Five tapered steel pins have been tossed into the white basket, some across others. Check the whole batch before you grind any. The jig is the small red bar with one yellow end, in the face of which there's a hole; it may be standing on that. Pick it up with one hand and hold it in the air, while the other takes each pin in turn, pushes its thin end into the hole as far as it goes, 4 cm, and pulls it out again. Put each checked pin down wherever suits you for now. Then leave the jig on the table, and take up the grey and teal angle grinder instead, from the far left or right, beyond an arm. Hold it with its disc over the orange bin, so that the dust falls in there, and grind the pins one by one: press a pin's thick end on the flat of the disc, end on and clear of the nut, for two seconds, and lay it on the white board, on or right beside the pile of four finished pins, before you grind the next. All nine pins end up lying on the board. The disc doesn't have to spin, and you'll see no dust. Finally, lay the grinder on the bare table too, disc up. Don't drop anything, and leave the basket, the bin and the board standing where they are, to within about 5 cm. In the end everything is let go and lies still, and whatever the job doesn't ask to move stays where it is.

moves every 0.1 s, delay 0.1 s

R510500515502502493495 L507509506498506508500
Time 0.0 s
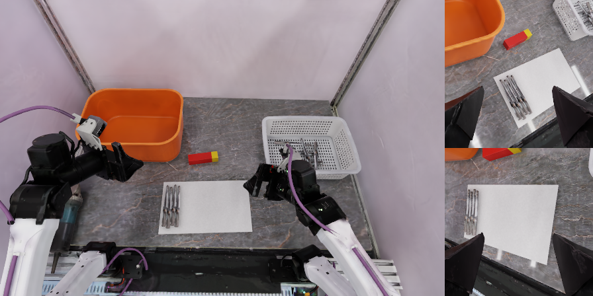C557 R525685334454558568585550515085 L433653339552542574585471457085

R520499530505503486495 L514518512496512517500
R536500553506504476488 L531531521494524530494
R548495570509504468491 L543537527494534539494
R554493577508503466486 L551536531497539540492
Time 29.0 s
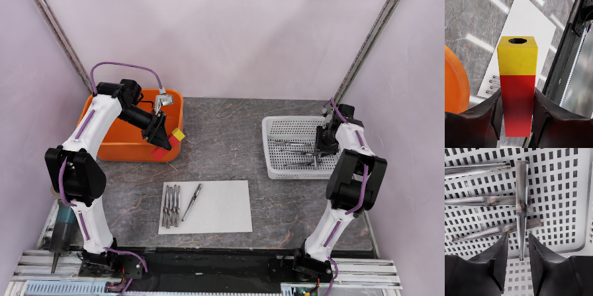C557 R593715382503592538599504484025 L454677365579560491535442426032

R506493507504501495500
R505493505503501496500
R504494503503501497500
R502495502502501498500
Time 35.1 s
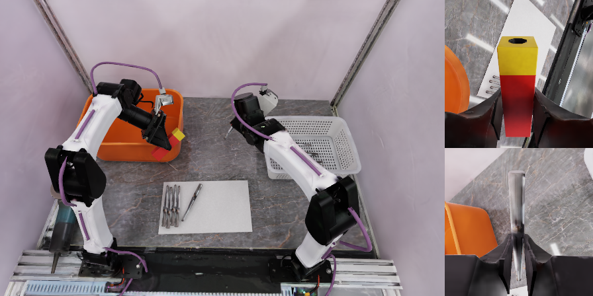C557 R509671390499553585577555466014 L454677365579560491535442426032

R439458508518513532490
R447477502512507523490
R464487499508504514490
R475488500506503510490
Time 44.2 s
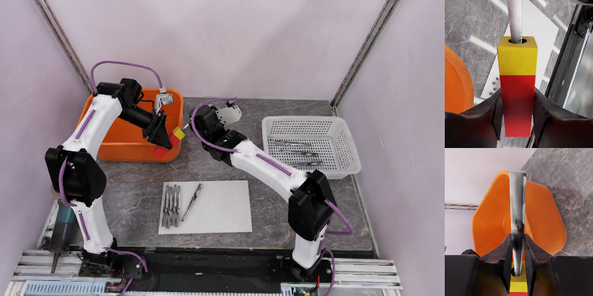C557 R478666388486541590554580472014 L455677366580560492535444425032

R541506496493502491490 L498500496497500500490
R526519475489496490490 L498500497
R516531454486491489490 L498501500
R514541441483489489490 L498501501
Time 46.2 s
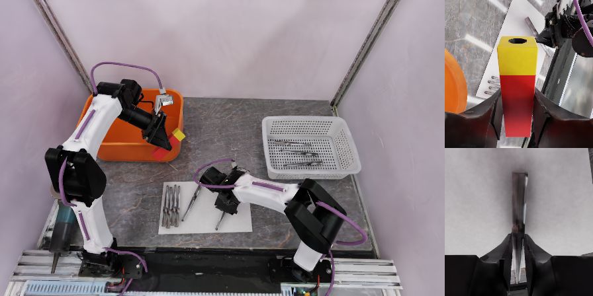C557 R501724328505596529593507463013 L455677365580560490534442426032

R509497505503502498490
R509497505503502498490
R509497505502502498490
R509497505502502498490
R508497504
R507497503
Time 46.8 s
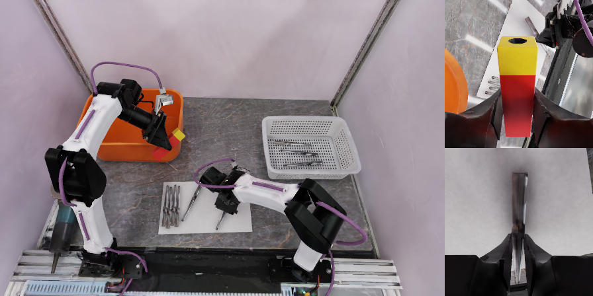C557 R501724328505595530593507463013 L455677365580560491534442426032

R505498502
R504499501
R503501499
R502502498
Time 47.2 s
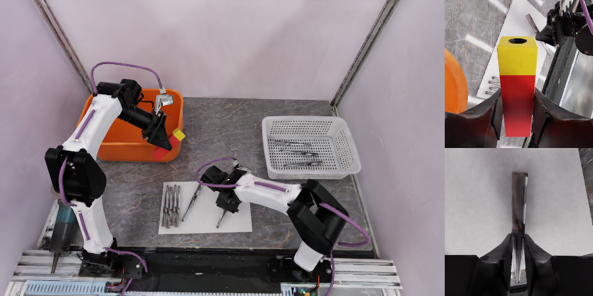C557 R502723329506595532592507462013 L455677365580560491534442426032

R501502499
hold
hold
hold
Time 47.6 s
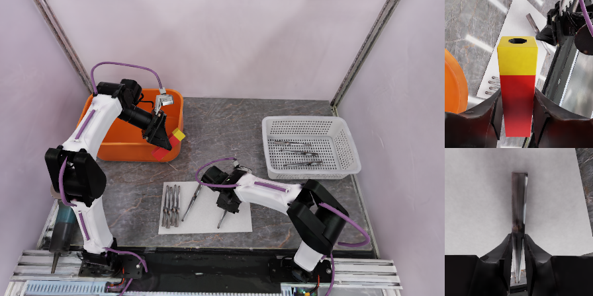C557 R503724329507595531592506462013 L455677365580560490534442426032

R499506499499499499490
R499512500498499497490
R499515499497500496490
R500518499496500495490
R499514500497500497490
R497508502
R496505502
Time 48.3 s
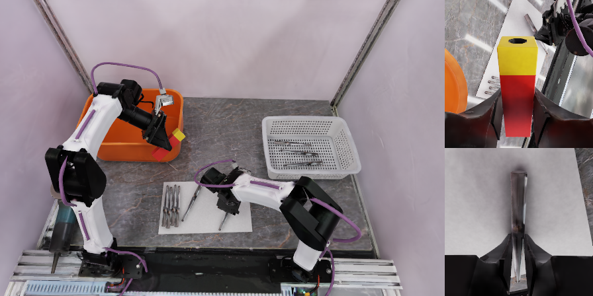C557 R504727328510595529592502462013 L455677365580560490534442426032

R496505502
R496505502499500500514
R496505502499500500512
R496504502499500500511
R498504501
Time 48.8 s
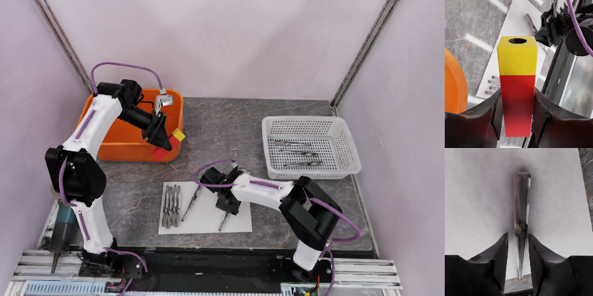C557 R503727329510595529593502462025 L455677365580560490535442426032

R499504500
R499504500
R500493499502500503500
R500483498504500505500
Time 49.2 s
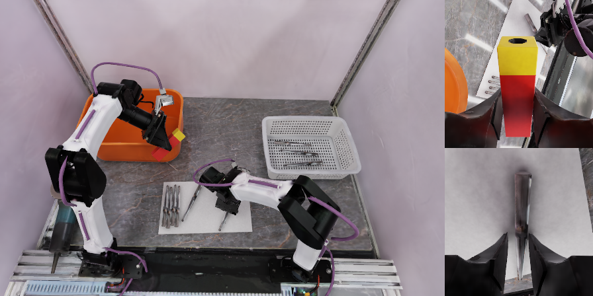C557 R503727329510595528593501462025 L454677365580560490535442426032

R514465500503487503500
R528448502502475501500
R537438516501464497500
R541440525500458492500
R540447532499453489500
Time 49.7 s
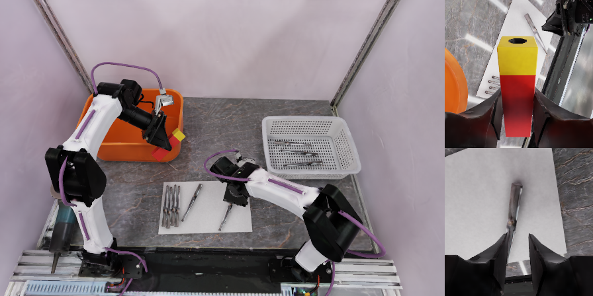C557 R510714334503594534598504479025 L454677365580560490535442426032

R540451534499450488500
R544457531498448487505
R546461530498447487505
R547468529498445487506
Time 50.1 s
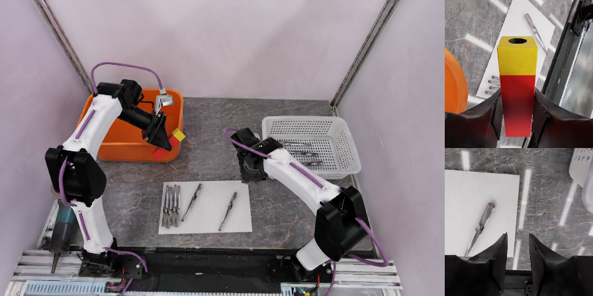C557 R524700347500594535598493518027 L454677365580560490535442426032

R547475529497445487500
R546483529497444488500
R544487530497444489500
R543493531498444492500
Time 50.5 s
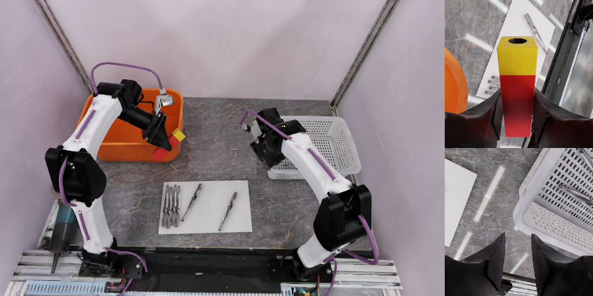C557 R542694358498595532579482558031 L454677365580560490535442426032

R541498532499444493500
R540506532500443496505
R538512532500443498505
R538521530501444501505
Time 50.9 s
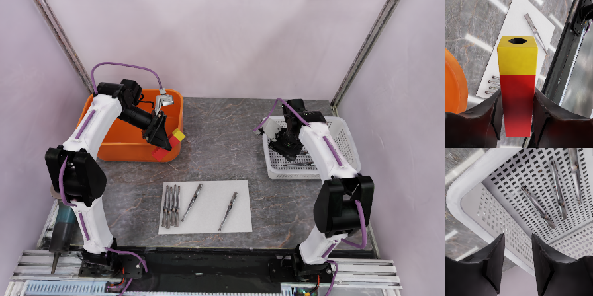C557 R561697369492597524538481590036 L454677365580560490535442426032

R538527528502445502500
R531537518499456505500
R523541512496468506500
R506534509496479506500
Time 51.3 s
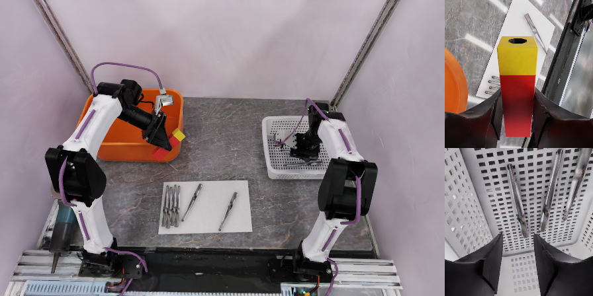C557 R576709373485598514505487599037 L454677365580560490535442426032

R495524508497487506500
R488507507500491506500
R488496507503495506500
R488491506504497505500
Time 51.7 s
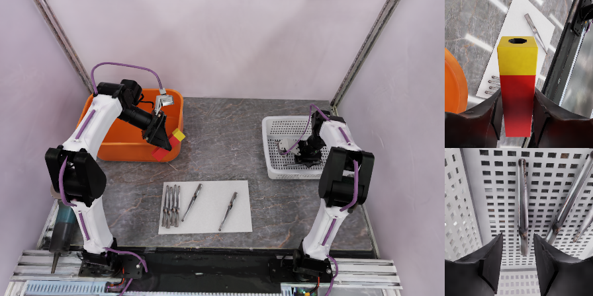C557 R580719374482598505493494600037 L454677365580560490535442426032

R488491505503498505500
R488491504503498505500
R489491504503498505500
R490491503502499505500
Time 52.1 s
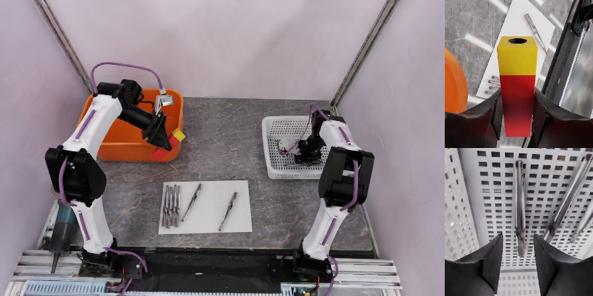C557 R579719375481598506492493599037 L454677365580560490535442426032

R492492502502499503500
R494493500
R496495498
R497496497
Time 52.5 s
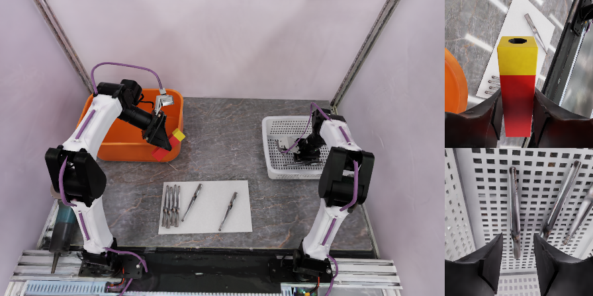C557 R577718376477597507491490599037 L454677365580560490535442426032

R498496497
R500496498
R501498498
R501501498
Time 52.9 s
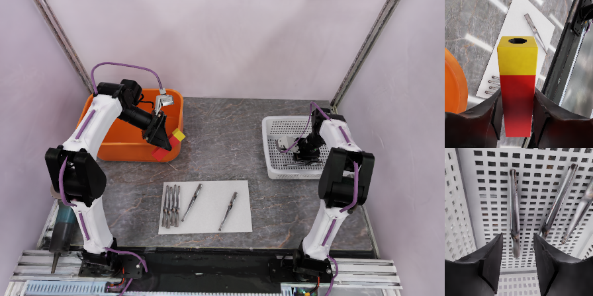C557 R577717376477597508491490599037 L454677365580560490535442426032

R501503499
R501503499
R501503499
R501503499
R501502499
R501502499
R501502499
R501502499
R501512499496500500500
R501522499494499501500
R501530499492499501500
R501535499490499501500
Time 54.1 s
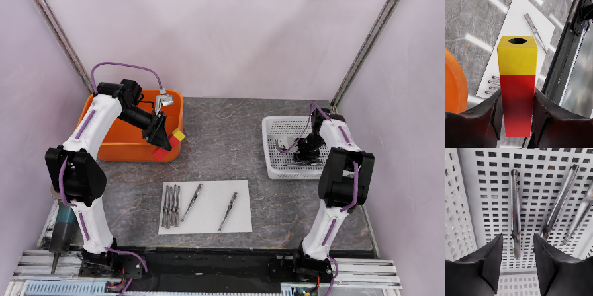C557 R577718375477597506491491599037 L454677365580560490535442426032

R501529501492500501500
R502520504495500500500
R502510505
R502505505
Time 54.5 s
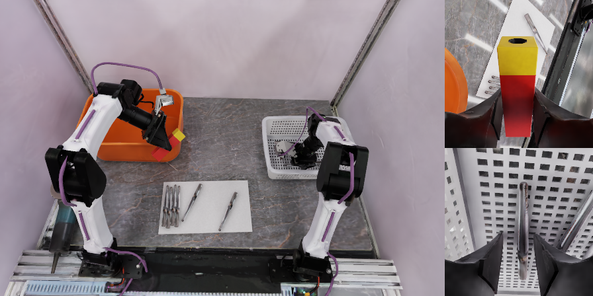C557 R576727374475597498491500600037 L454677365580560490535442426032

R502504505
R502504504
R502504505
R501504503
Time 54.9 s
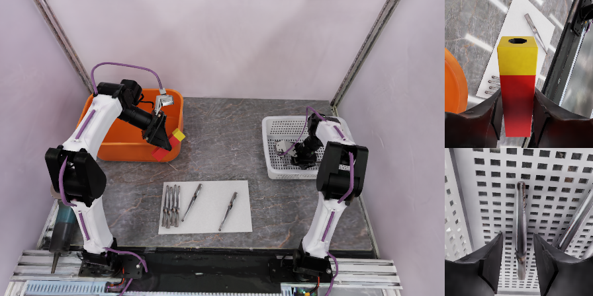C557 R577727375475597498491499600037 L454677365580560490535442426032

R501503501
hold
hold
hold
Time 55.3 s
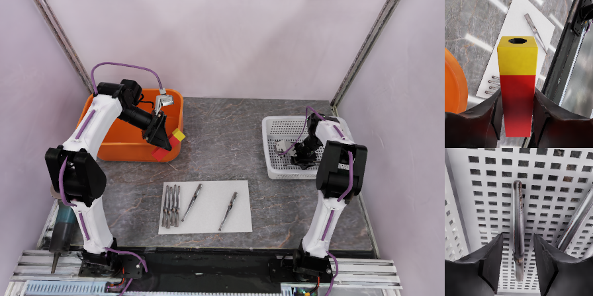C557 R577728375476597498491500600037 L454677365580560490535442426032

R500500499499500500462
R499500499500500501462
R499500500500500501477
R499500499500500501488
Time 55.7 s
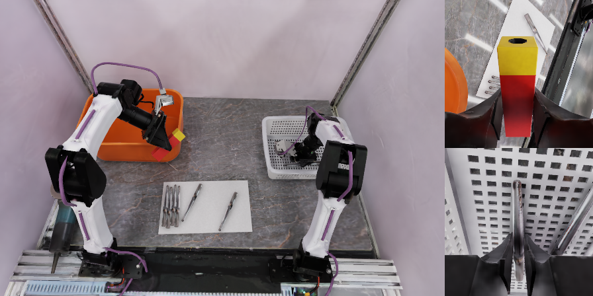C557 R577728375476597498491500600013 L454677365580560490535442426032

R499500499500500501488
R499500499500500501488
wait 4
R499485500504500500490
R500469501508500499490
R490444499513501499490
R481419498518502499490
R462409507521501500490
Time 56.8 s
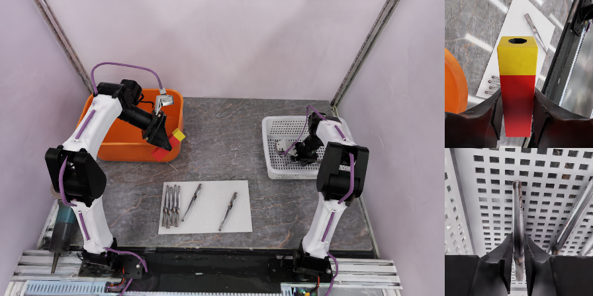C557 R576722375477597501490496599013 L454677365580560490535442426032

R446412515521500502490
R434427523520498503490
R431436531521497503490
R430436534525496503490
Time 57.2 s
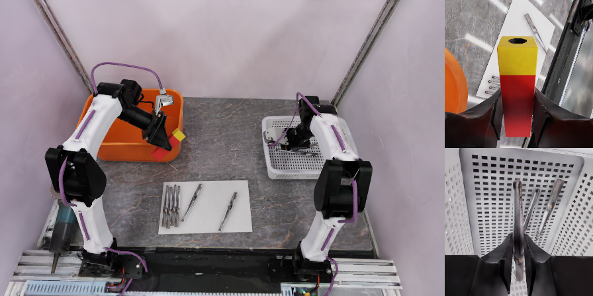C557 R560700378476595517485479597013 L454677365580560490535442426032

R429430537530494503490
R426424540537492503490
R425419542541490503490
R423417540545489503490
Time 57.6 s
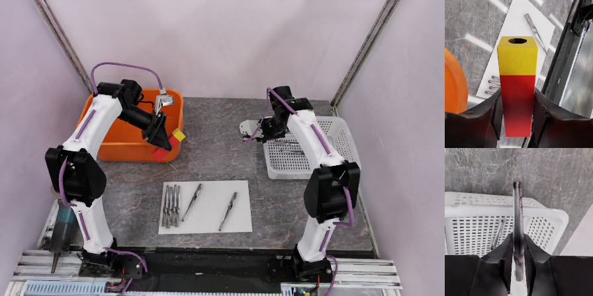C557 R535689385471591529473463589013 L454677365580560490535442426032

R421413540548489503490
R420410536552489504490
R419406532554488505490
R423419517549487504490
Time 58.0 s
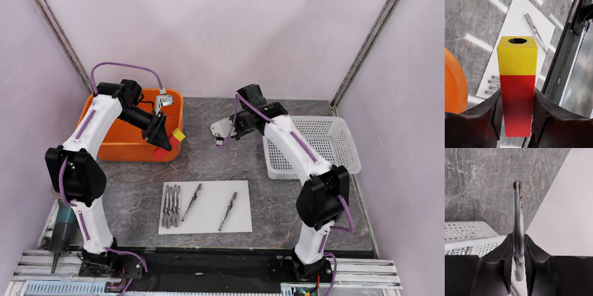C557 R509677390463579549459439567013 L454677365580560490535442426032

R427434502543486503490
R440456490531488502490
R451468485522490502490
R466468490517494504490
